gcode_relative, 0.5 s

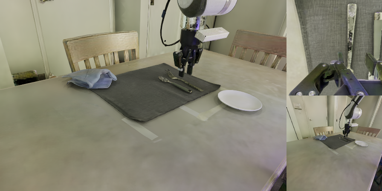R 627 -92 49, -1 -2 -100, 6 100 -2, 44. Camera 199 512 330, 65 -59 -48, -65 -76 5

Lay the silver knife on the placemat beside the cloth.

G91 G1 X0.5 Y0.3 Z-0.4 A0.0 B0.1 C0.2 S43.8
